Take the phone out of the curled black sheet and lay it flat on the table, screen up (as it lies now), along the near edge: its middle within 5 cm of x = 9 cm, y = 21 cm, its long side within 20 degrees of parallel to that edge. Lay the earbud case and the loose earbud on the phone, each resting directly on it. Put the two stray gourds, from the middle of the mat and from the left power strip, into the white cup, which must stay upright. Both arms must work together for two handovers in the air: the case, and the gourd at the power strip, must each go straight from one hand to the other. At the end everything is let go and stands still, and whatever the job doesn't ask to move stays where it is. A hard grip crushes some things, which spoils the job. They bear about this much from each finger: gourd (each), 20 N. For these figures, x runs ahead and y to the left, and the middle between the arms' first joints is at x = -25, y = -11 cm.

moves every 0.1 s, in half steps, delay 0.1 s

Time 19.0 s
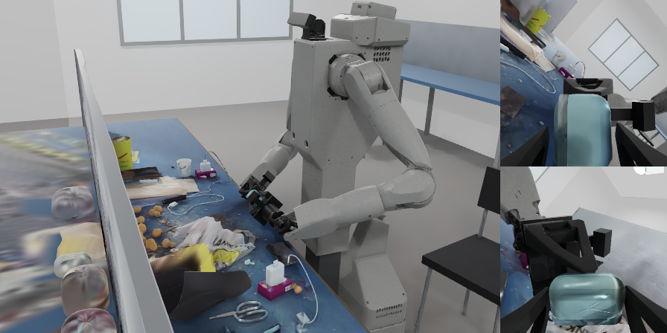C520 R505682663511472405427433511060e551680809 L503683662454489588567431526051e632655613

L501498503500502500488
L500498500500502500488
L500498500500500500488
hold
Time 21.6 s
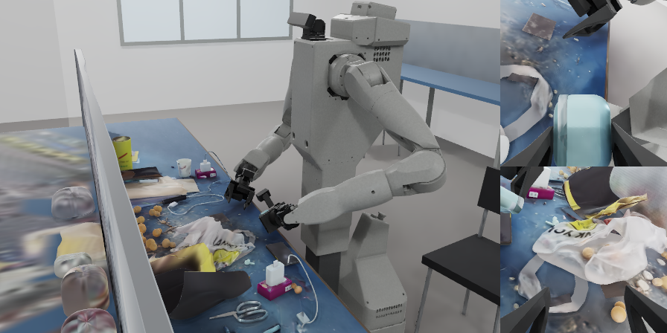C520 R486696673488525404407464502060e544675822 L515696646474547584582465545047e632634595

R465510502525512479500 L519520471463514508490
R463510502525512479493 L518522473464514506490
R463508497524512481500 L518518473464512506490
R463506497524512481494 L517518470463512508490
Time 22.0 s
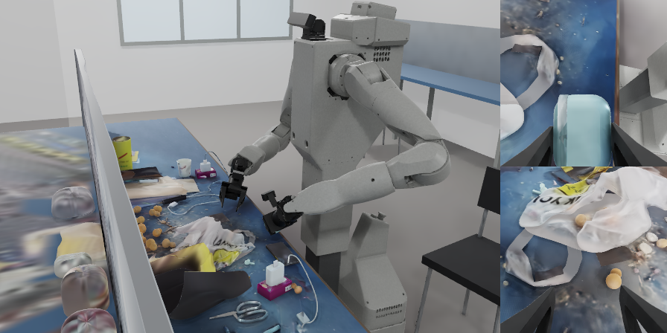C520 R479700676485546412403477504052e539675819 L519701641479567571588481544047e632626590

R462508499525512479500 L521518471463514508490
R460510498525512479494 L521522471466512505490
R460510498526512482500 L521524478469512504490e506484496
R463512495523512483500 L512528483478508503490e505502504
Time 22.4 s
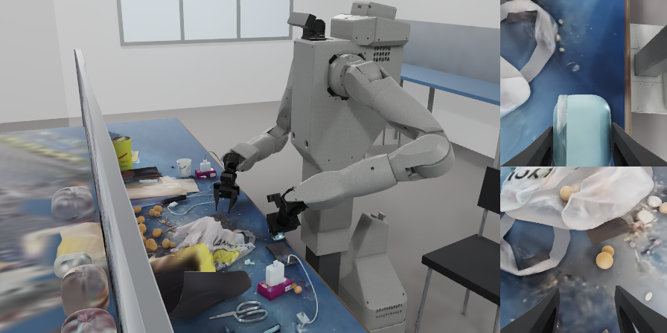C520 R472703676487564424401491510045e533676812 L523706635481582554592497538047e632620587

R469510491518510485500 L509530493489504502490
R482506491510506491500 L501520498
R489508490505502493500 L499518497
R493512489504500495500 L498518499
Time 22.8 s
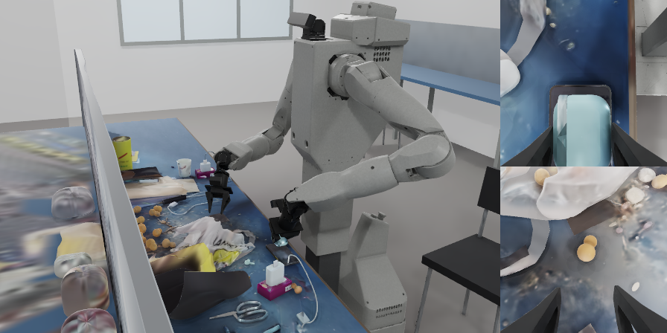C520 R466705676488573433401498515044e528676806 L525711633481586547593501536047e633621588

R495516490505502498500 L497518501
R498512489503502497500 L497516501
R495504490 L496508501
R495506490 L494508498
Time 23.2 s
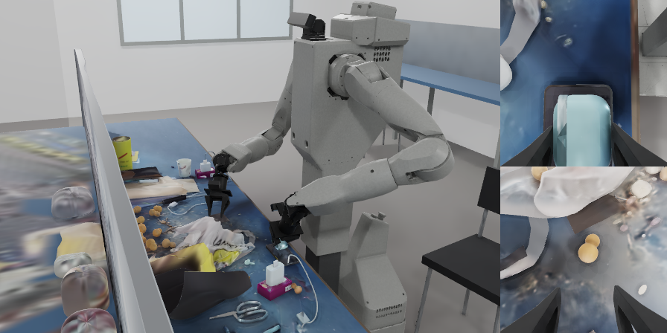C520 R466708674490575435401500516044e527676803 L525714633481586547593501536047e633623589

R497508490 L494508498
R500510489 L496508499
R501504492 L498504499
R498500495
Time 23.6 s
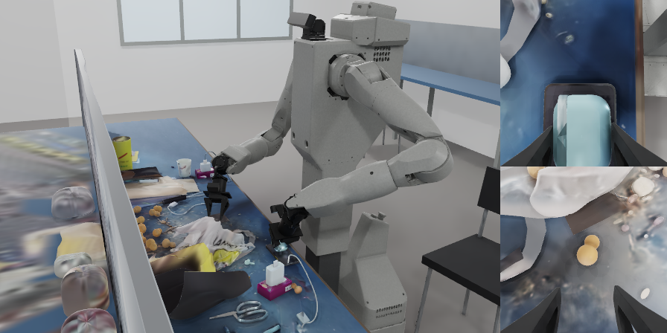C520 R465710673490575435401501516044e527676802 L525716633481586547593501536047e633624590

R497498497
hold
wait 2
L498500499498500499520
L498500499498500499520
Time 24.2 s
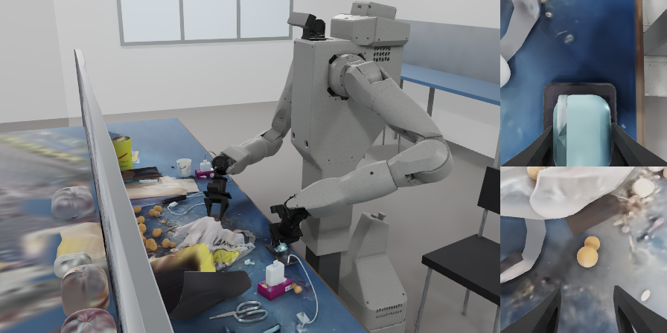C520 R465710673490575435401501516044e527677801 L524716633481586547593501536048e633624590

L498486499500500500515
L501476498
L501462496499496497500
L499454485497490497500
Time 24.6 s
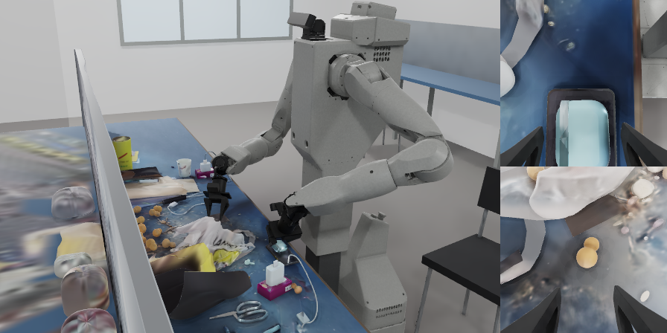C520 R465710673490575435401501516044e527677801 L524713634481586548593501536064e633623589

L492464480497480497496
L489482477496472494500
L487496478496466492494
L483500483496466492500
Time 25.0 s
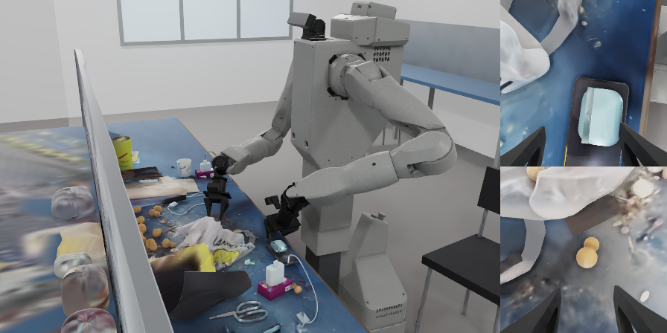C520 R465710673490575435401501516044e527677801 L520706628475587542586500551060e633618587

L482500485496464492495
L478498486498464493500
L478498484498464493495
L478500484498462493500
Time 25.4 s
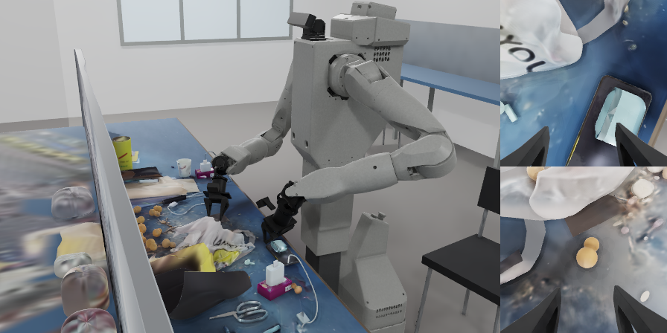C520 R465710673490575435401501516044e527677801 L516705624470590532570498572054e634622589

L480500484498462493495
L479500488498464493500
L479502488498464495495
L477500487498464495500
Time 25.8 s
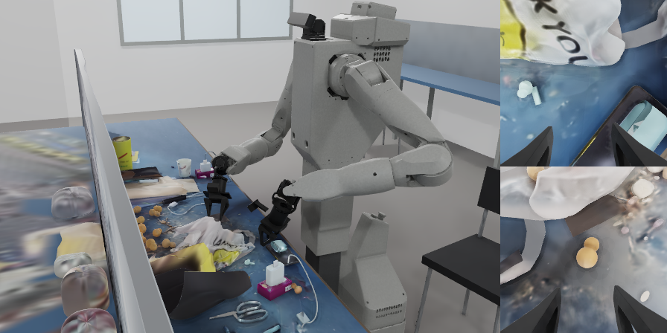C520 R465710673490575435401501516044e527677801 L511705619466592521547498588048e634630593

L475498487499464496495e470490483
L476496485498464493500
L470486466494462494495e446440444
L463480450490458492500e445456457
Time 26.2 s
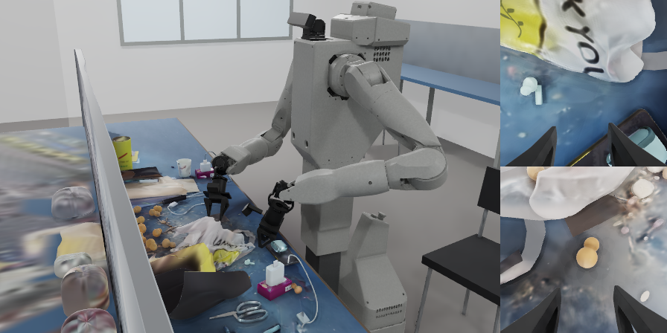C520 R465710673490575435401501516044e527677801 L508707619467593514525495597042e630632593

L461484456492456493500e450480473
L463490461494458494500e455502488
L475494476497472497500
L478500490498488499500
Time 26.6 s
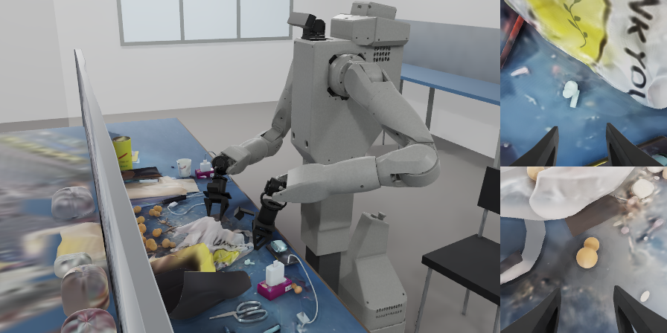C520 R465710673490575435401501516044e527677801 L502705611469595501500499600040e623628589

L490512498e479494493
L494516500501496498500e478484486
L489506494500494500500
L483492481495496502500
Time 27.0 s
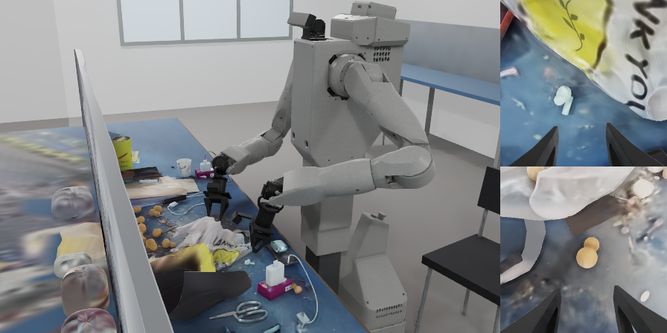C520 R465710673490575435401501516044e527677801 L501709613470595501495498600040e619629588

L487500489e483482488
L496512501e482478485
L496508499
L491492484
